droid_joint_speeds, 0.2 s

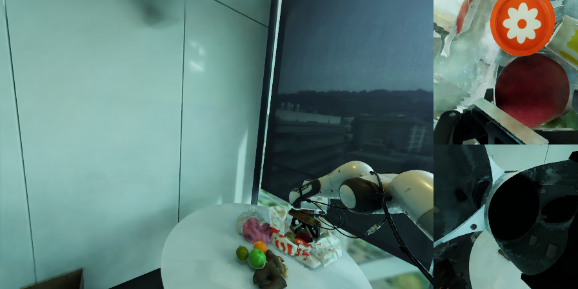R joints -15 63 -9 -68 11 131 44, 699 -271 42, 0 -1 -100, 94 34 -1, 88. Camera 0 533 684, 94 -32 -14, -31 -95 7

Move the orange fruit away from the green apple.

[0.01, -0.12, -0.01, -0.06, -0.01, -0.06, 0.00, 0.00]
